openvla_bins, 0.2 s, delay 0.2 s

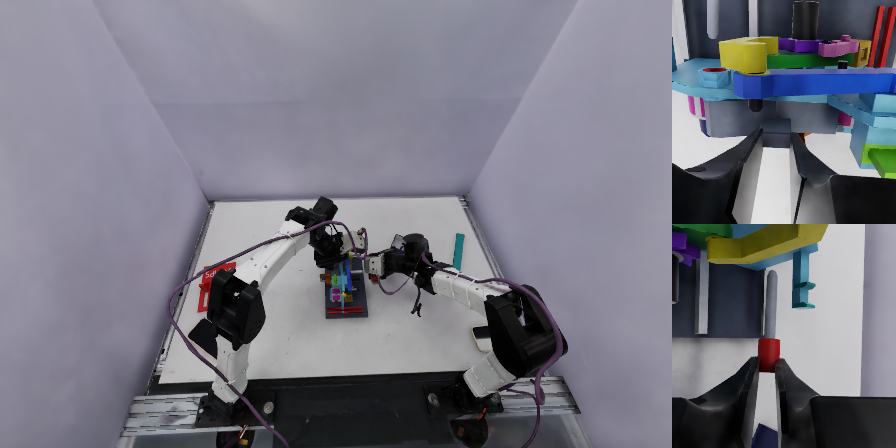R 118 112 882, -79 -2 62, -4 -100 -8, 14. L -12 125 835, 48 53 70, 4 78 -62, 22. Camera 878, 0 -62 -79

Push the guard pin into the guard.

128 128 128 129 129 128 0 128 128 128 128 128 128 27
